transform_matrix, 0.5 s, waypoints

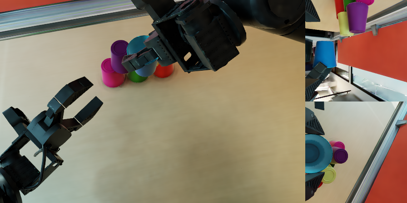R 476 -2 274, 47 33 -82, 58 -82 1, 77. L 423 107 232, 57 -82 0, 0 0 100, 107. Camera 159 38 771, 35 -7 -93, -21 -98 0
right matrix: 0.668 0.577 0.471 0.476 0.475 -0.817 0.327 -0.002 0.573 0.005 -0.819 0.274; gripper: 0.077
left matrix: 0.821 -0.003 0.571 0.423 0.571 0.001 -0.821 0.107 0.002 1.000 0.003 0.232; gripper: 0.107

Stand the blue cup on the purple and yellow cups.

right matrix: 0.668 0.576 0.471 0.542 0.475 -0.817 0.327 0.009 0.573 0.005 -0.819 0.269; gripper: 0.064
left matrix: 0.820 0.002 0.572 0.423 0.572 -0.001 -0.820 0.107 -0.001 1.000 -0.002 0.232; gripper: 0.108
